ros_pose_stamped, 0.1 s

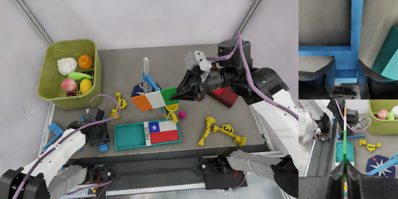R 195 -57 373, -5 96 -26, 100 4 -3, 4. L 151 257 22, 20 3 -98, 19 -98 1, 40. Camera -33 32 816, 45 -3 -89, -7 -100 -1
right_pose: {position: {x: 0.1954, y: -0.0566, z: 0.3735}, orientation: {x: -0.556, y: -0.566, z: -0.411, w: 0.450}}
right_gripper: {position: 0.0038}
left_pose: {position: {x: 0.1506, y: 0.2566, z: 0.0216}, orientation: {x: -0.991, y: -0.093, z: -0.101, w: 0.006}}
left_gripper: {position: 0.0399}

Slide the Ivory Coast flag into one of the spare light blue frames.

right_gripper: {position: 0.0000}
left_pose: {position: {x: 0.1386, y: 0.2593, z: 0.0369}, orientation: {x: -0.993, y: -0.087, z: -0.080, w: 0.014}}
left_gripper: {position: 0.0000}
